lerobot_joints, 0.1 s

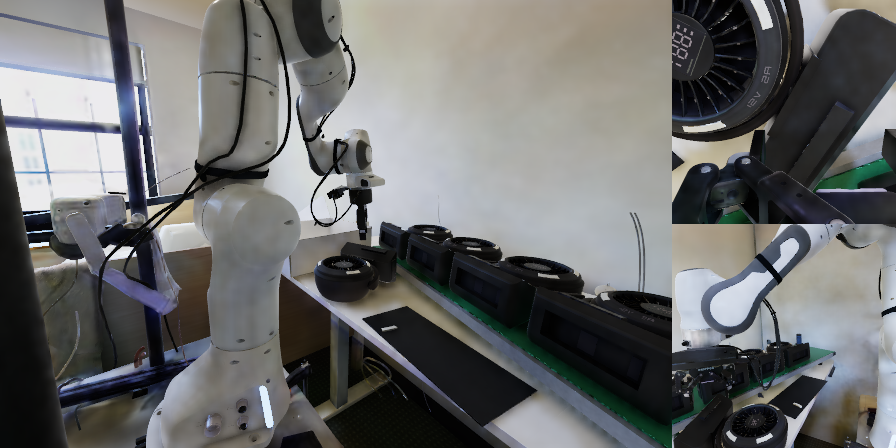R joints 9 3 27 -128 -9 134 81, 456 304 159, 9 -3 -99, 61 79 3, 85. Camera -75 -438 381, 48 85 -20, 87 -49 1
{"j1.pos": 8.6, "j2.pos": 3.4, "j3.pos": 26.8, "j4.pos": -128.0, "j5.pos": -9.2, "j6.pos": 134.2, "j7.pos": 80.6, "grip.pos": 96}

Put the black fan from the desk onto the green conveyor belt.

{"j1.pos": 8.4, "j2.pos": 8.4, "j3.pos": 25.3, "j4.pos": -122.5, "j5.pos": -5.3, "j6.pos": 130.5, "j7.pos": 98.7, "grip.pos": 96}
